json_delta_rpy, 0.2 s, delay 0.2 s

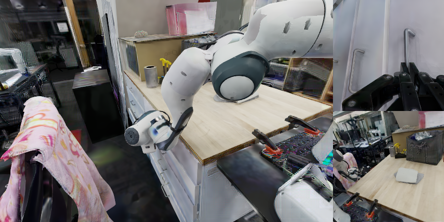R 639 319 57, 63 -54 -55, 1 -70 71, 9. Camera -109 564 629, 81 -33 -48, -41 -91 -7

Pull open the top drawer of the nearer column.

{"arm": {"position": {"x": 0.1, "y": 14.1, "z": 0.0}, "rotation": {"roll": 0.9, "pitch": -1.6, "yaw": 1.5}, "grip": 0.00}}
